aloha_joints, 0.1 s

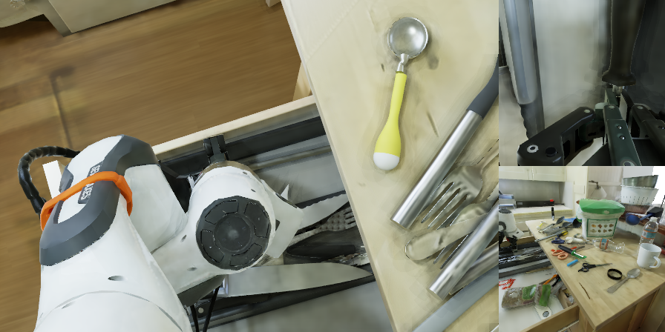R joints 21 38 14 -128 36 178 13, 474 316 -171, 10 28 -96, 31 91 29, 9. Camera 434 189 766, 8 12 -99, 84 -55 0
[0.358, 0.670, 0.248, -2.226, 0.627, 3.103, 0.230, 0.11]

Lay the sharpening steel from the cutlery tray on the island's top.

[0.357, 0.550, 0.228, -2.286, 0.632, 3.010, 0.255, 0.00]
